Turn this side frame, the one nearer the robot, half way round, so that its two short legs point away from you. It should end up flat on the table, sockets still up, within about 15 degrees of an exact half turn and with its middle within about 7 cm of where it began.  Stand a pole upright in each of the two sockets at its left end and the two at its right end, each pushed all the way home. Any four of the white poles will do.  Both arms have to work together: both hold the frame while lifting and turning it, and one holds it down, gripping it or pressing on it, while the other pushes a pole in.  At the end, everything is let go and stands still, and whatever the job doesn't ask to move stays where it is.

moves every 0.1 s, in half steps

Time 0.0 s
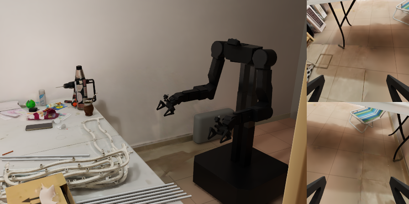C520 R513721805425554463448485584099e608697874 L593720687436552443442516580099e693698749

R517494490511486498500 L498494511501510491500 B500500499
R537490481521470495500 L494490523502522482500
R549472473530454498492 L493472529499534473492
R555464472534446496492 L494462534498542467492
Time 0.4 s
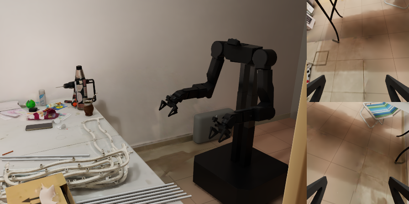C520 R521721801438566458429475566093e603695878 L593722694439566457460521589093e695696744

R562462465535442495490 L484450538495546468490
R556458460536442497495 L483450537495546468495
R552450455532442500491 L483456539498546467491
R553452456533442498494 L486458539497544464494
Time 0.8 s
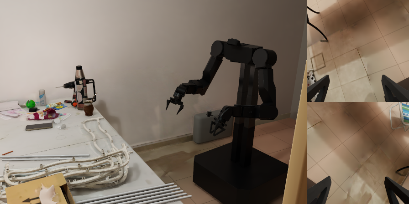C520 R535716794461582457408469523081e591689882 L592716703448582477497525597081e692690731

R558460460534442496491 L486460539497544464491
R555460457534442496495 L483460539499546466495
R556462460535444495492 L488466535498546463491
R553466461535444495495 L492474530498544463494
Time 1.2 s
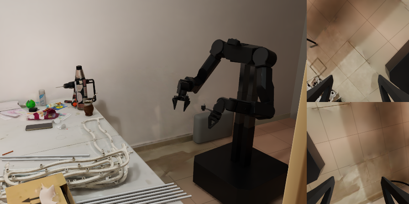C520 R548709787482593468406474476070e576680875 L590708714466594493535520591069e682681719

R554476462536444493491e397422445 L493480532500542461491e447388385
R556480460536444493494e366370441 L496482531498542460495e439342361
R539482478540448501492 L511484502486538459493
R525484488538456501500 L508486503490532464500
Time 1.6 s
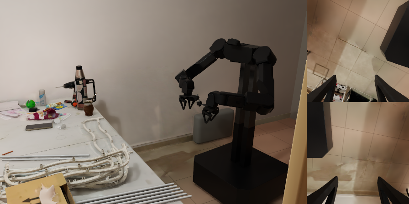C520 R561704779497599488422490438059e555660862 L588703722488599501563507577060e670659700

R529494486528466497495 L504496515496524473500e440408464
R523496487522472500500e462422434 L506500506495520479500
R519498486511484498500e483458457 L506498492498508489500
R507498490504494501500 L502502487e490480493
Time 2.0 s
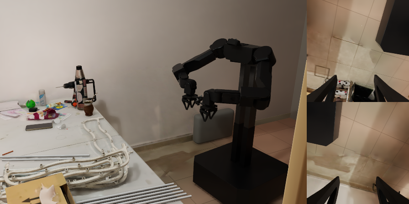C520 R564703778498600500433498426056e547646852 L588703725498600501572501569058e661648696

R505502496 L503504492e496486495
R507504497 L505500489
R507504497 L502498487
R507502497 L503500488
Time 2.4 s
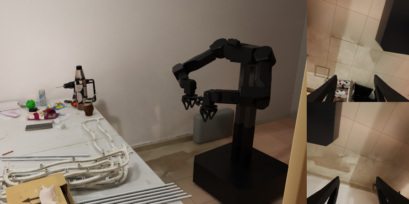C520 R564703778498600500432499426056e547646852 L588703725499600501573500569058e661647695

R505502496 L502500489
R505502496 L501498496
R504500498
hold
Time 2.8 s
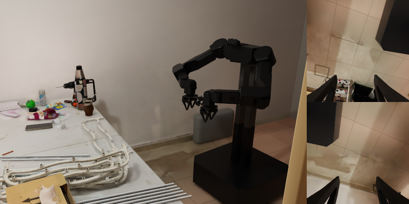C520 R564703777499600500432499426056e547646852 L588703724499600500572500569058e661647695

B505501498
B510502496
B515503495
B518504495
B520504494
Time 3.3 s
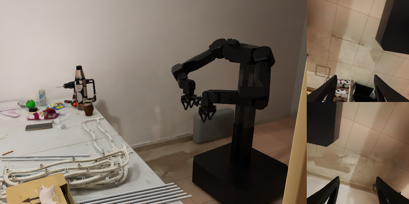C520 R562703776499600500432499427056e545646851 L585703723499600500573500569058e658647693

B520505494
B520505494
B520505494
B520505494
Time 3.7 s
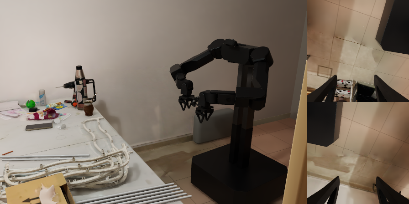C520 R557703774499600500431499428056e542646849 L580703720499600500574500568058e653646690

B520504494
B520504494
B520504494
B520505494
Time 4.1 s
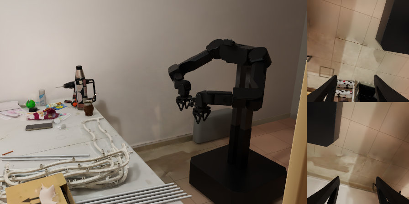C520 R553703772499600500430499429056e539646847 L575703718499600500574500567058e647646687

B520505494
B520505494
B520505494
B519504493
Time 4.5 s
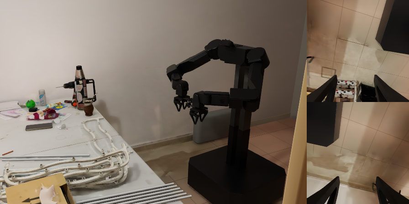C520 R549703770499600500429499429056e535646845 L571703716499600500575500566058e642646684

B519504493
B519504494
B520504494
B520505494
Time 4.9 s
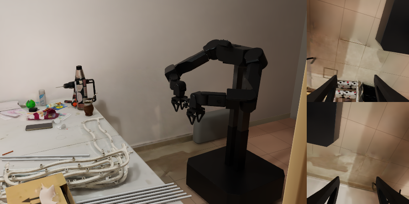C520 R545703769499600500428499430056e532646844 L566703714499600500576500565058e637646681

B520505494
B520505494
B520505494
B520505494
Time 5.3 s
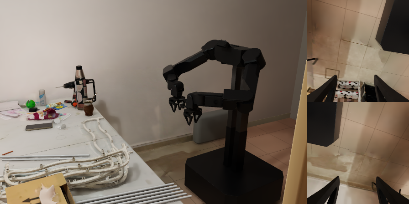C520 R540703767499600500428499431056e529646842 L561703712499600500577500564058e631646678

B520505494
B520504494
B520504494
B520504494
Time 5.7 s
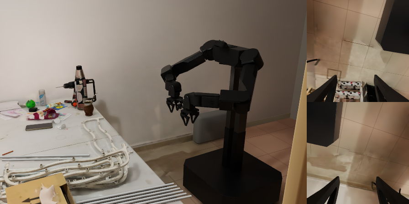C520 R536703765499600500427499432056e525646840 L556703709499600500578500563058e626646675

B519505494
B519505494
B519505494
B520505494
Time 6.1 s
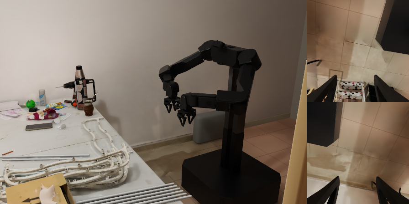C520 R532703763499600500426499433056e522646839 L551703708499600500578500562058e621646672

B520504494
B520504494
B520504494
B520505494
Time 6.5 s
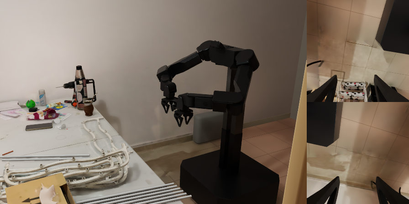C520 R527703762499600500425499434056e518646837 L546703706499600501579500561058e615646670

B520505494
B520505493
B520505494
B520505494
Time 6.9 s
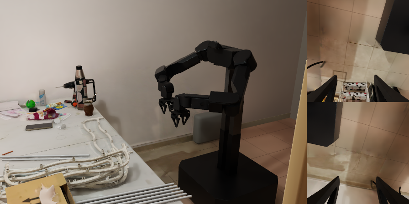C520 R523703760499600500424499435056e515646836 L541703704499600501580500560058e609646667

B520505494
B520504494
B519504494
B519504494
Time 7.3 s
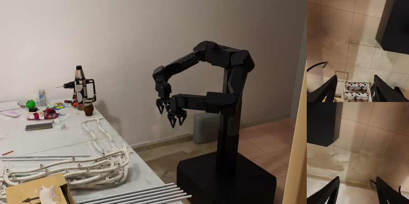C520 R519703758499600500424499436056e511646834 L536703702499600501580500559058e604646664

B519505493
B520505494
B520505494
B520505494
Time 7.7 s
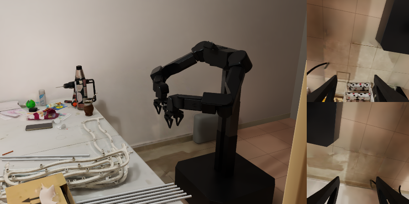C520 R514703757499600500423499437056e508646833 L531703700499600501581500558058e598646662

B520505494
B520505494
B520504494
B520504494
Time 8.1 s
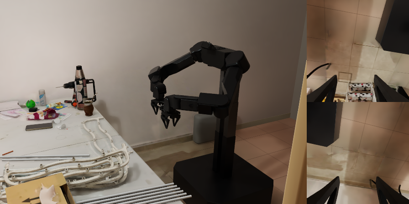C520 R510703755499600500422499437056e505646831 L525703699499600501582500557058e593646659

B520504494
B519505494
B519505494
B519505494
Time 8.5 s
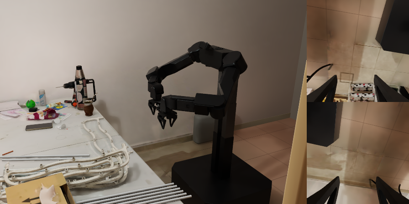C520 R505703754499600500421499438056e501646830 L520703697499600501583500556058e587646657

B520505493
B520504494
B520504494
B520504494
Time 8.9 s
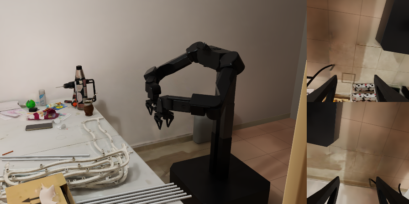C520 R501703753499600500420499439056e497646829 L515703696499600501583500555058e582646654

B520505494
B520505494
B520505494
B519505494
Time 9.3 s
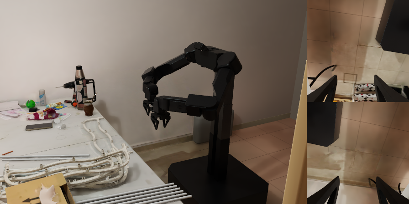C520 R496703751499600500420499440056e494646827 L510703694499600501584500554058e576646652

B519504494
B519504494
B519504494
B520504494
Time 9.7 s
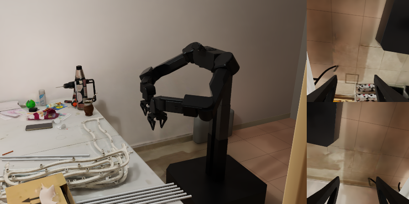C520 R492703750499600500419499441056e490646826 L505703693499600501585500553058e570646650

B520504493
B520504493
B520504494
B520504494
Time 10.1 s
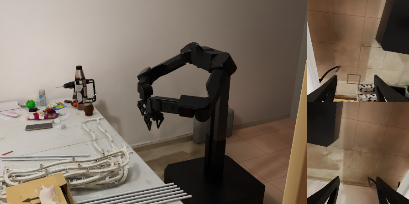C520 R487703749499600500418499442056e487646825 L500703691499600501585500552058e564646648

B520504494
B520504494
B520504494
B520504494
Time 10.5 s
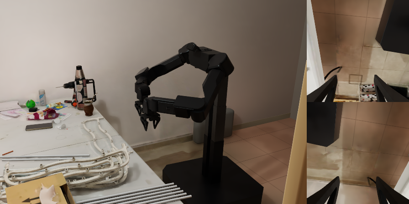C520 R483703748499600500418499443056e483646824 L494703690499600501586500551058e559646646

B520504494
B520504494
B520503494
B520503494
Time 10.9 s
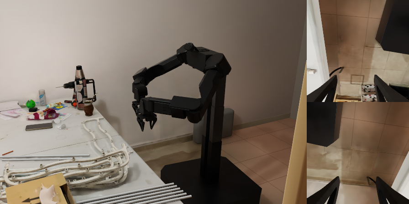C520 R478703746499600500417499444056e480646823 L489703689499600501586500550058e553646644

B520503494
B520503494
B520503494
B520503494
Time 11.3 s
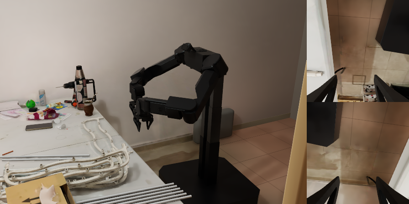C520 R474703745499600500416499445056e476646822 L484703688499600501587500549058e547646642

B520503494
B520503494
B520504494
B520504493
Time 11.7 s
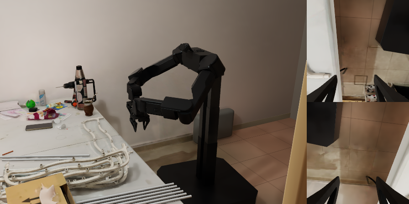C520 R469703745499600500416499446056e472646821 L479703686499600501588500548058e541646640

B520504493
B520503494
B520503494
B520503494
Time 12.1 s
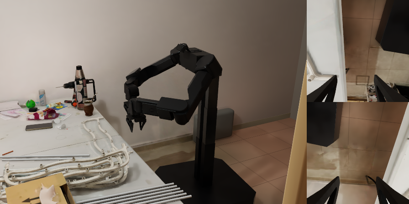C520 R465703744499600500415499447056e469646820 L473703685499600501588500547058e536646638

B520503494
B520503494
B520503494
B520503494
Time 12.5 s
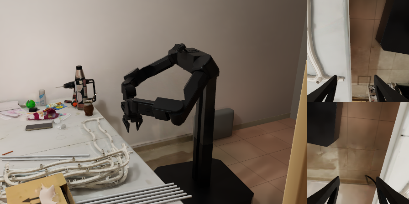C520 R460703743499600500414499448056e465646819 L468703685499600501589500546058e530646636

B520503494
B520503494
B520504494
B520504494
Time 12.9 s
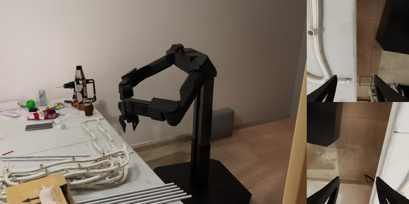C520 R456703742499600500414499449056e461646818 L463703684499600501589500545058e524646635

B520504494
B520503494
B520503494
B520503494
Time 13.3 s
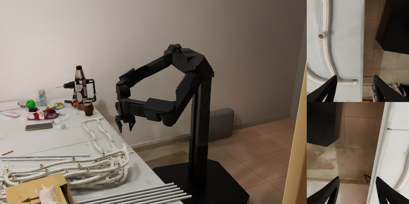C520 R451703741499600500413499450056e458646817 L458703683499600501590500544058e518646633

B520503494
B520503493
B520503493
B520503494
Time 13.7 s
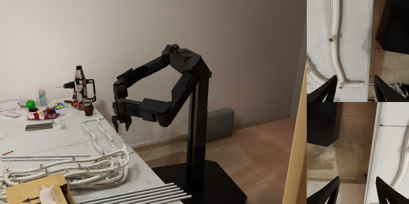C520 R446703741499600500412499452056e454646816 L452703682499600501590500543058e512646632

B520503494
B520504494
B520504494
B520504494
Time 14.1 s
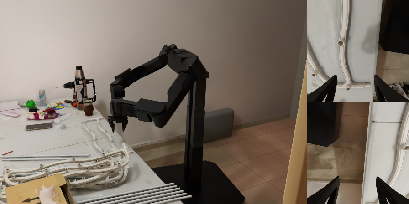C520 R442703740499600500412499453056e450646816 L447703681499600501591500542058e506646630

B520503494
B520503494
B520503494
B520503494
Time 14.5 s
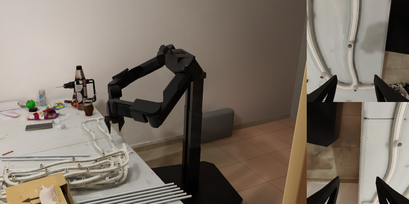C520 R437703739499600500411499454056e447646815 L442703681499600501591500540058e500646629

B520503494
B520503494
B520503494
B520504494
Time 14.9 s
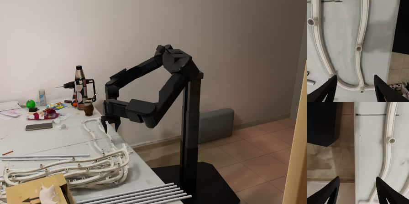C520 R432703739499600500411499455056e443646814 L436703680499600501592500539058e494646628

B520504494
B520504494
B520503494
B520503494
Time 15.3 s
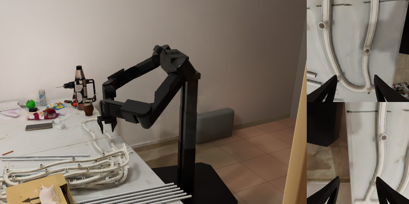C520 R428703738499600500410499456056e439646814 L431703680499600501592500538058e488646627

B520503494
B520503494
B520504494
B520504494
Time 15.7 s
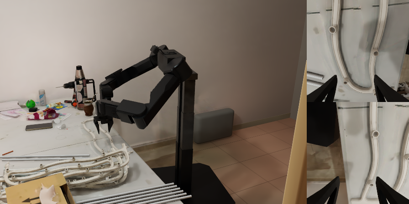C520 R423703738499600500410499457056e435646813 L426703679499600501593500537058e482646626

B520504494
B520503494
B520503494
B520503493
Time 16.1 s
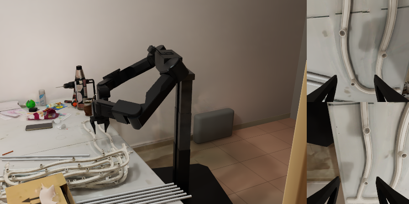C520 R419703738499600501409499458056e432646813 L420703679499600501593500536058e476646624

B520503493
B520503494
B520503494
B520504494
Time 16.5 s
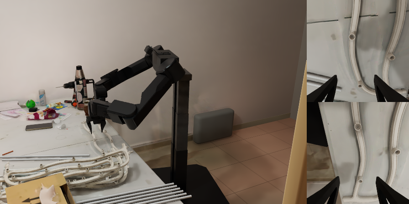C520 R414703738499600501409499459056e428646812 L415703679499600501594500535058e470646624

B520504494
B520504494
B520504494
B516502496
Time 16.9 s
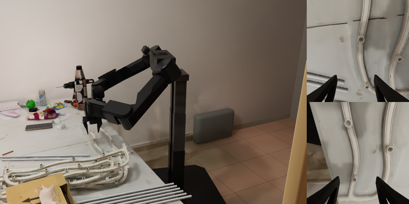C520 R409703737499600501408499460056e425646812 L410703678500600501594500534058e465646623

B511501497
B506500499
hold
hold
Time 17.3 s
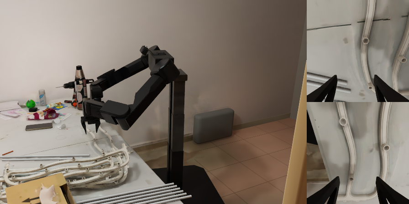C520 R408703737499600501408499461056e423647812 L408703678500600501594500533058e462647622

hold
R504522501500498500500 L508522501498498500500
R508544503500496500500 L513544504
R515566507500496498500e501506496 L523564508498496498500e500504502
R521576508501496496500e499502494 L531574511499494496500e497502504
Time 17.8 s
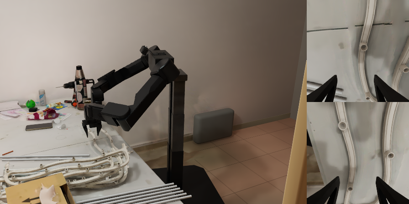C520 R410711736499600498410498457056e423648811 L410711680499600502593500536058e462648623

R512560514506496499500 L523556498494498497500
R502542512 L509536495
R501532506 L505532495
R508534503e493494491 L509534497e489488504
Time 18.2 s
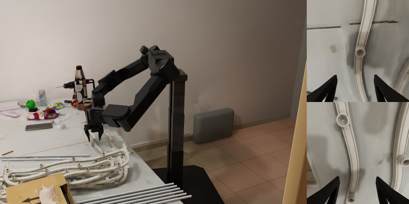C520 R410718738499600499410498457056e423649811 L412718680499600501593500538058e462649623

R508532501e492490488 L506530499e483482505
R499526508506496501500 L501520492
R486514498 L491514494
R487514496 L497520495
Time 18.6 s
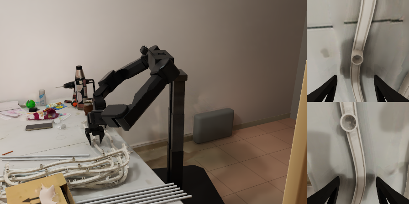C520 R411723738500600500410500456056e423649809 L412722680500600501593500538058e461647624

R492508497 L498516500
R496506501 L501508504e491494507
R498504500 L501506508e491494507
R498504500 L501500506
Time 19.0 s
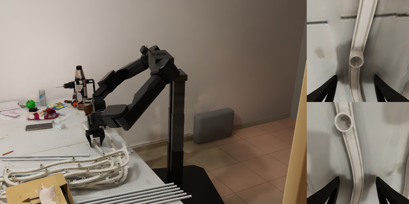C520 R411724738499600500410499456056e423649809 L413725679501600499593500538058e460647624

L493494507
L494494509
L497496508
L497498506
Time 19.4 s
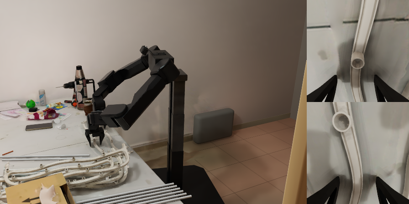C520 R411724738499600500410499456056e423649808 L412724680500600500593500537058e460647625

hold
hold
R500500500500500500460 L500500500500500500460
R500500500500500500460 L500500500500500500460
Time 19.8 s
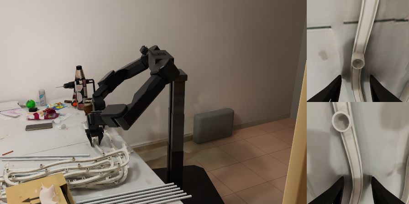C520 R411724738499600500410499456031e423649808 L412724680500600500593500537034e460647625

R500500500500500500460 L500500500500500500460
R500498500500500500479 L500500500500500500476
R500498500500500500486 L500500500500500500486
R500500500500500500486 L500500500500500500486
R500500500500500500486 L500500500500500500486
R494478499 L498480498500498500490
